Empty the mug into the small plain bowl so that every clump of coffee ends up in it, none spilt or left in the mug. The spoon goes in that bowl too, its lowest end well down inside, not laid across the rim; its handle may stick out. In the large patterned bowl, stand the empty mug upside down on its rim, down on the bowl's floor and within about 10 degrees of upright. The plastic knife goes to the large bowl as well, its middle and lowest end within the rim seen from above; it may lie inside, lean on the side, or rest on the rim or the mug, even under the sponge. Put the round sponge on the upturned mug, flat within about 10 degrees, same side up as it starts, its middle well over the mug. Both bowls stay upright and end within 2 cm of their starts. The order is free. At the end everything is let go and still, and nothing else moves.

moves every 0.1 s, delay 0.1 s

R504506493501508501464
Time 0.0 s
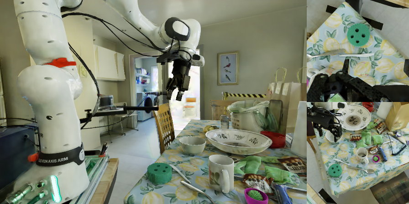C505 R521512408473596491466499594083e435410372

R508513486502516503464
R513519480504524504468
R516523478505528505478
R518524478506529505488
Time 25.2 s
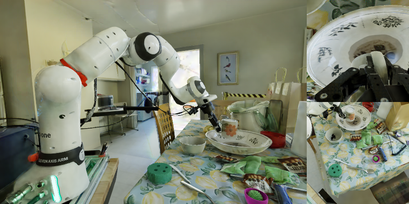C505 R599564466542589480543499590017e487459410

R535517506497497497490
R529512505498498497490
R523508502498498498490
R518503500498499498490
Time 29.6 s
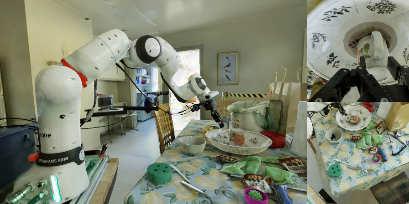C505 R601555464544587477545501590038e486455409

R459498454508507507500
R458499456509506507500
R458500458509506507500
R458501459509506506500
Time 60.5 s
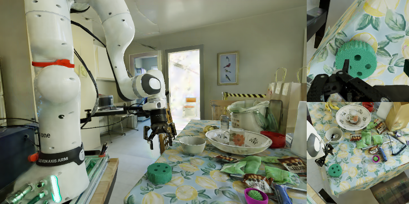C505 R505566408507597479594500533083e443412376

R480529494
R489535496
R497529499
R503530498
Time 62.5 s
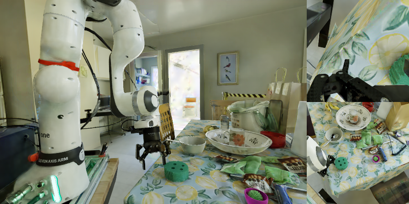C505 R499582399507597476595501532083e456417382

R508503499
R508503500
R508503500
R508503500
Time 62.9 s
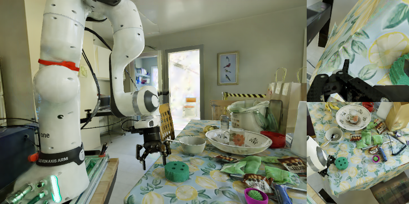C505 R500582399507597477595501531083e457417382

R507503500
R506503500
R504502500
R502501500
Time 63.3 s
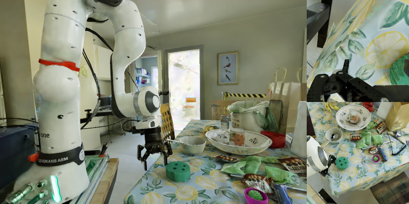C505 R501582399507597477595500532083e458418383

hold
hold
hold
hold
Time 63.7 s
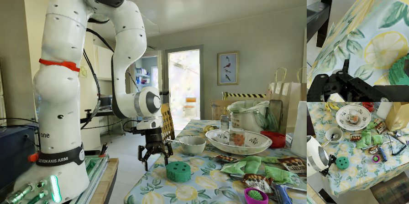C505 R502583399507597477595500532083e458418383

R494495506498494499500
R489491513497487498500
R498491515495481497500
R508491515494477495500
R519492511493476494500
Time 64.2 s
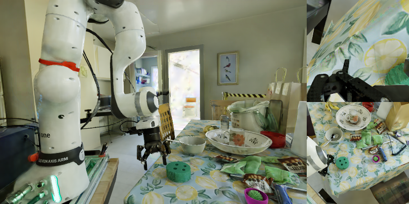C505 R501582403512597477588500548083e458418384

R528493508492476494500
R531495505492478494500
R531498504492478495500
R527502499493483496500
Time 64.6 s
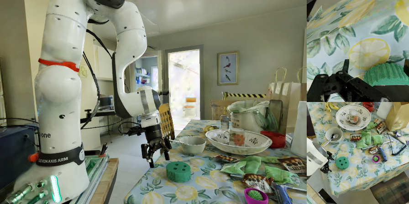C505 R508580405523595478573498568083e458418385

R524504495494489497500
R520505492495494498500
R517505491496497498500
R514505491497499499500
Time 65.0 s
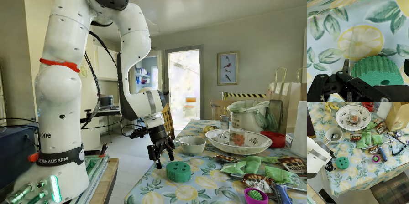C505 R514581403527593477567499575083e461420386

R512504492
R509503495
R507502497
R506501498
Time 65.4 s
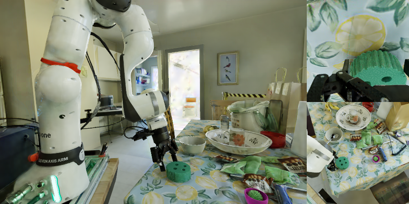C505 R517582401527593475567500574083e463421387

R505500498
R505500498
R505500497
R505500497
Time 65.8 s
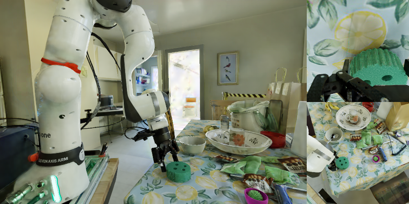C505 R518583400527593475567501574083e463421387

R506500498
R506500498
R505500499
R505500499
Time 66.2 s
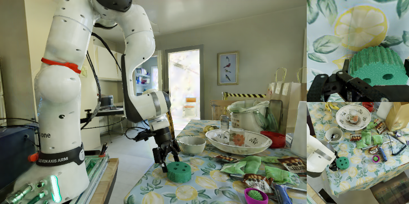C505 R519582399527593474567501574083e464421386

R504500500
R503500501
R502500501
R502500502
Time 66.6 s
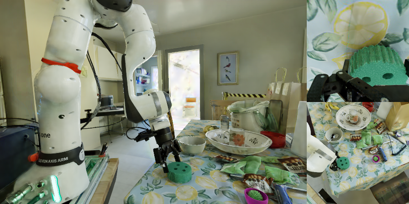C505 R520582399528593475567501575083e464421386

R501500501
R501500501
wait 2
R500500500500500500460
R500500500500500500460
R500500500500500500460
R500500500500500500460
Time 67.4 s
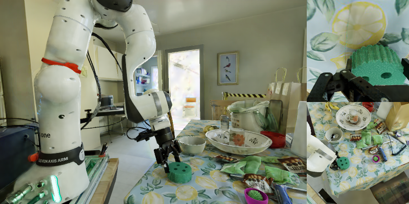C505 R520582399528593475567500575075e464422386

R501486500500500500460
R501472501500500500460
R509462506500499500490
R514455511
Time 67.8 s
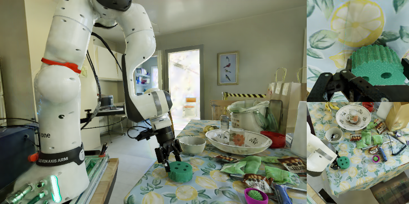C505 R522580400527593476566500575075e462420385

R518456514499499499490
R520459515498499499490
R523463517498498500490
R525467518497498500490
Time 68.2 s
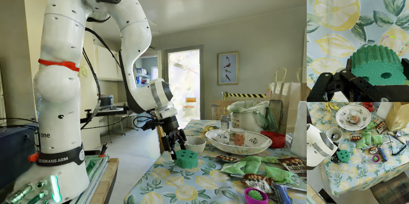C505 R530569406529593478564498577075e457417382

R527468518497498501490
R527470519497499501490
R527470519497499501490
R527470520497499501490
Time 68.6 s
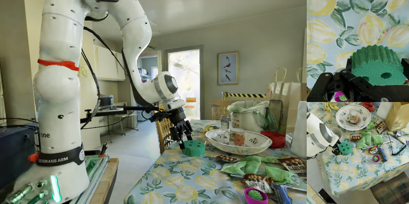C505 R540561412531593479561497579075e455417382

R527472521497498502490
R527474522498498502490
R529479524498498503490
R530483525498497503490
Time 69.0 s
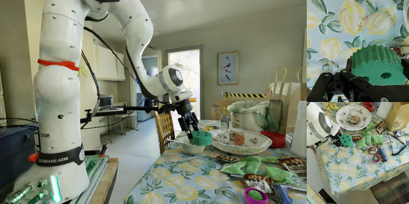C505 R550552419533592480558497581075e456417383

R531489526497497503490
R532493528497496503490
R533497529498496504490
R534499530498495504490
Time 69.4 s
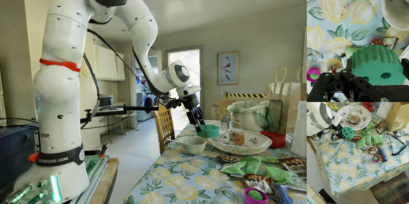C505 R561548426535592481553497584075e460420386

R535500530498495504490
R535501531498495504490
R535502532498495504490
R534502533498494504490
